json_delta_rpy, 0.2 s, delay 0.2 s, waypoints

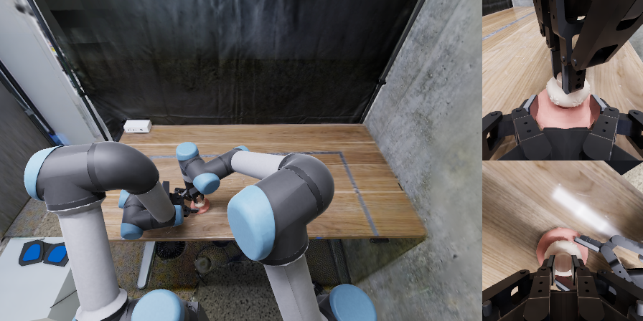R 452 211 69, -1 -1 -100, -57 82 0, 20. L 452 229 29, 16 -89 -42, -98 -18 -1, 63. Camera -121 44 930, 68 -2 -74, -3 -100 0

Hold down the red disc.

{"right": {"position": {"x": 2.2, "y": 1.3, "z": 22.8}, "rotation": {"roll": 0.3, "pitch": -0.6, "yaw": -0.5}, "grip": 0.00}, "left": {"position": {"x": -0.9, "y": 0.1, "z": 18.8}, "rotation": {"roll": 0.3, "pitch": 0.6, "yaw": -0.4}, "grip": 1.00}}
